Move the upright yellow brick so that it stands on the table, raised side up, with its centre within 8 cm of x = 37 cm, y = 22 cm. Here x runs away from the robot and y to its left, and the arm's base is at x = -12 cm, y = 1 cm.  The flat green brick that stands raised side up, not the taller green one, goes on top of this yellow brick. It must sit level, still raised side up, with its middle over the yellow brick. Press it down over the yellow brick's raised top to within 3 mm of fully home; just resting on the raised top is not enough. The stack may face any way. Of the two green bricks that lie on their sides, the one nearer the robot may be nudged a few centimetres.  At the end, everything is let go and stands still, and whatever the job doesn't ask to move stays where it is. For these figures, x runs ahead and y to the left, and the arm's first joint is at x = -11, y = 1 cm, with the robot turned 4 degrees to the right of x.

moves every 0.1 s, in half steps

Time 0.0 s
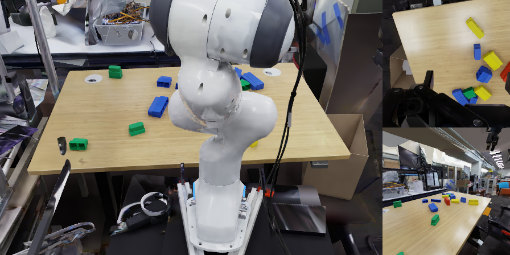C538 R562605503513598518401511512087e509551380

R498518504499496501500
R497534506499492501500
R495562513497484503500
R494582520497478503500
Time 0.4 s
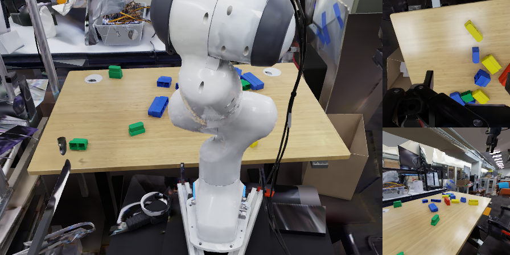C538 R561610503511598516401510509087e509550380

R493586522497476503500
R493590522497476503500
R493590522497474503500
R496592522497472503500
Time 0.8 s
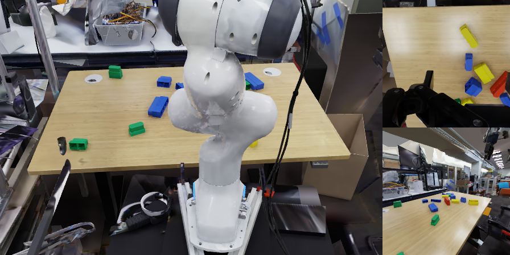C538 R560623506508599514400508498087e512548384

R496594522497472503495
R496596522499472501495
R496596522499472501500
R496598522497472500500
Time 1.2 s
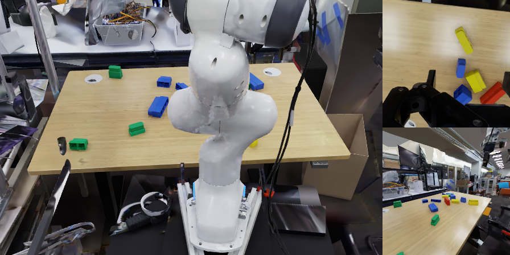C538 R558636508504599512401506487082e516546389

R496598522496472501500
R498598524494472500500
R499598525494472500500
R499598525496472498500
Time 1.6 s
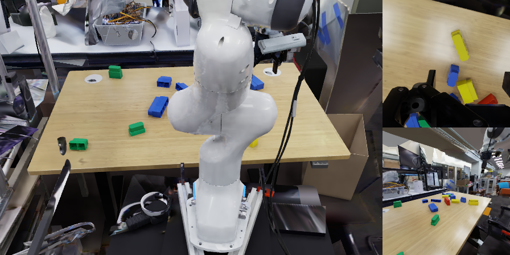C538 R556652511502600509404504473082e520543399

R499598525497472500500
R499598525496474501500
R496598525496474501500
R495598527496474501500
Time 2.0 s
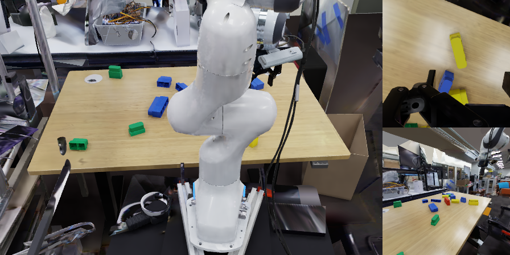C538 R555667513501600506408503461082e522541412

R495600527496474501494
R496600528496474501494
R499600528496474501500
R502600528494476500500
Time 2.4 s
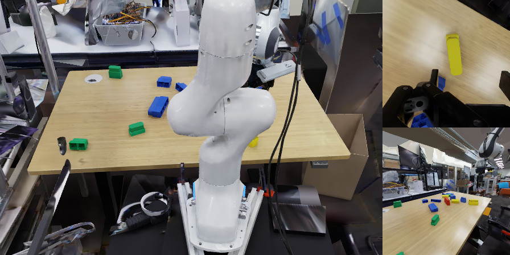C538 R553681515499600503414500450076e523541428

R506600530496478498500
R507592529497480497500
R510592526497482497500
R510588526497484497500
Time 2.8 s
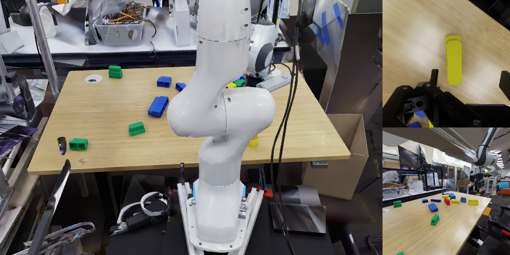C538 R552695517498600500419498442076e520544445

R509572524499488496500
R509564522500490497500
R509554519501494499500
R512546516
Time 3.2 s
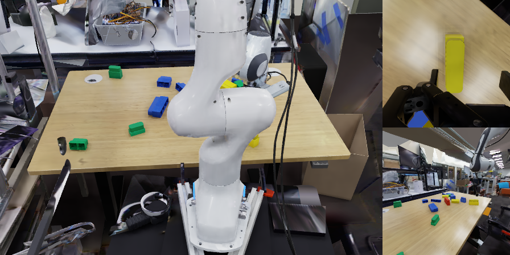C538 R551705518499600498421498439076e518549457

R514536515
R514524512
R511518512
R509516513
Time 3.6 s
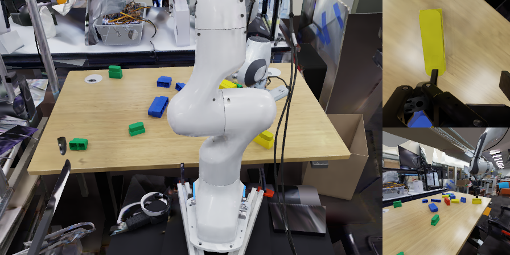C538 R552709518499600498421498439076e518551462

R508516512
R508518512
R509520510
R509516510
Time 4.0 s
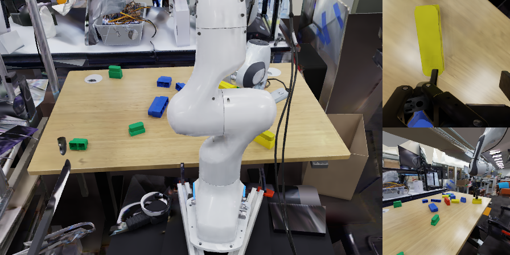C538 R552712518499600498421498439076e519553464

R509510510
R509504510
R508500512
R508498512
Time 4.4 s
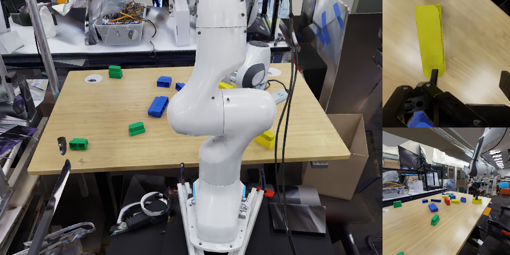C538 R552713519499600498421498438076e519554465

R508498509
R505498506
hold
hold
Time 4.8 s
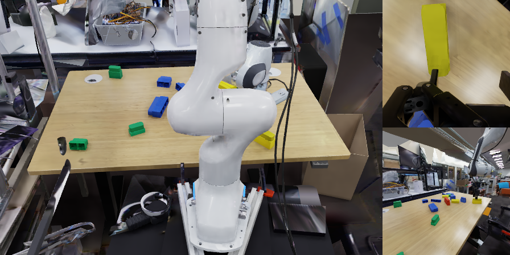C538 R553713520499600500421499438076e520554465

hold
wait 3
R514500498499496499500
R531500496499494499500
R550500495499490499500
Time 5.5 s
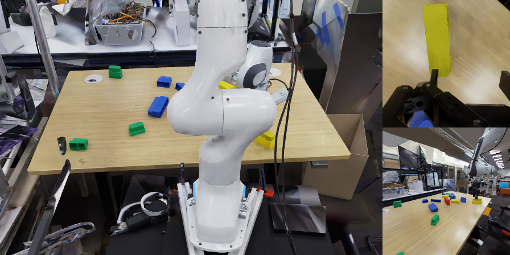C538 R555713520499600500422499437076e520554466

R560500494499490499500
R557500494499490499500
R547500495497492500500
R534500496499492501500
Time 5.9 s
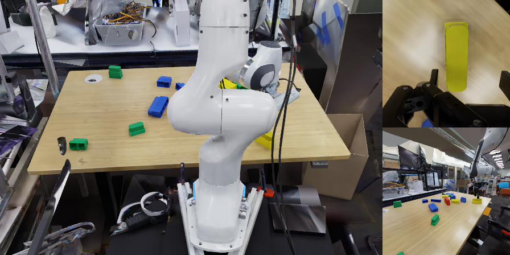C538 R562713519500600501424500435076e523555466

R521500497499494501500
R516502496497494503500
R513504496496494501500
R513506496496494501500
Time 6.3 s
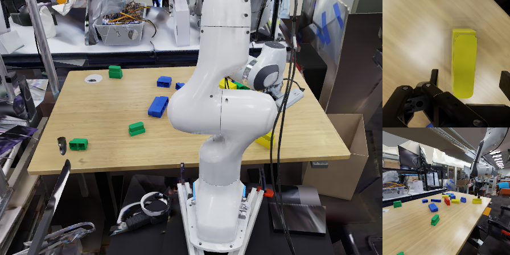C538 R566713519500600501426501433076e525556467

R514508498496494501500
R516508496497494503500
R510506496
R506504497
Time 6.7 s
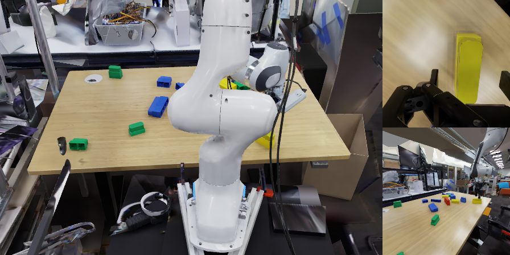C538 R568715519500600500427501431076e526556468

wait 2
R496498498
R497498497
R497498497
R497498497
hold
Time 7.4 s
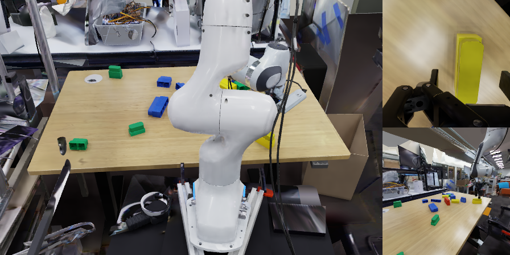C538 R568715519500600500428500431076e527557468

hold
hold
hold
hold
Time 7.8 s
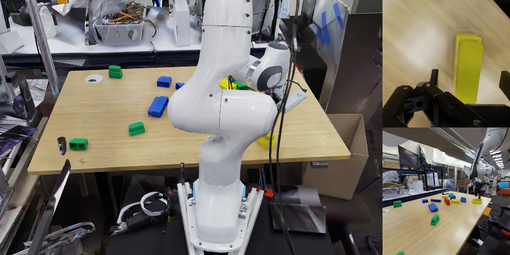C538 R568715519499600499428499430076e527557468

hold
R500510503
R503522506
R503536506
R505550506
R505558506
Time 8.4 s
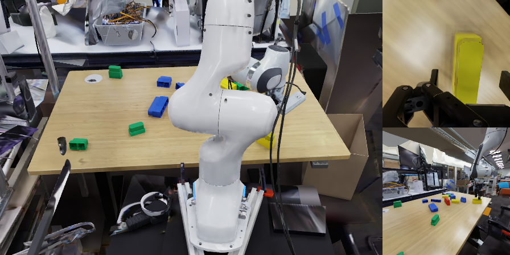C538 R567718519498600498428497430076e529558470

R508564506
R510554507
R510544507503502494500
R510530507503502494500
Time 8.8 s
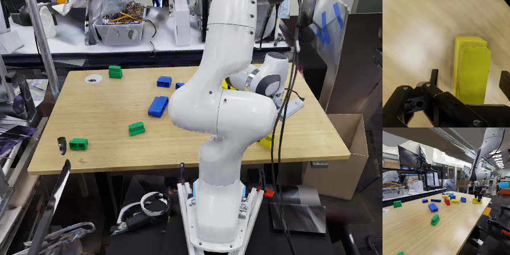C538 R567724519498600497428496431076e531563474

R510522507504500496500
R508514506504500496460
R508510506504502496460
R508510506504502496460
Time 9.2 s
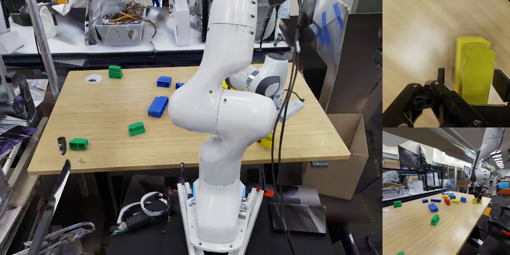C538 R568725519498600497428496431062e532564475

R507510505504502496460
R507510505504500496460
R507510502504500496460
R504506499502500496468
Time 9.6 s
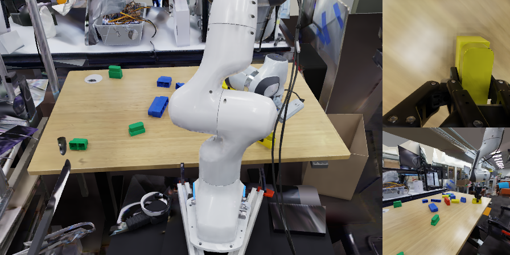C538 R568726520498600499428498431032e532564475

R504506499502500496468
R503506497500500497468
R502506496
R502506496
R502506496
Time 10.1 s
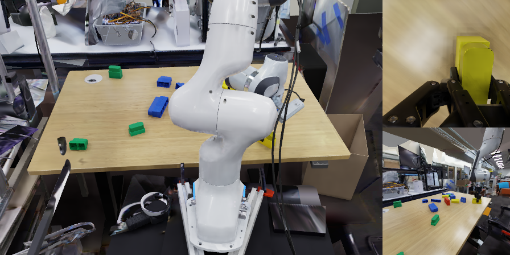C538 R568726520499600499428499431032e532564475

R499506496
R499486493
R496466490
R486424491500496500490
R475382493500494500490
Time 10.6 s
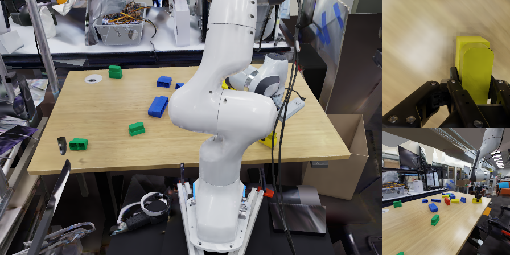C538 R569723520501600500429500430032e530562474

R433366504499482501490
R393364511498472504490
R401398501498478504490
R400434494498480504490
